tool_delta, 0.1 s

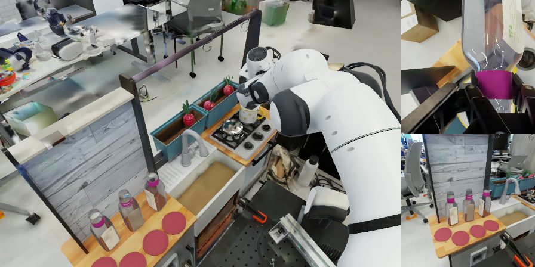R 287 741 970, 27 87 41, 15 39 -91, 40. Camera 919, 0 71 71, 100 0 0

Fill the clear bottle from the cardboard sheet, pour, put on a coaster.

R487480506509510484461
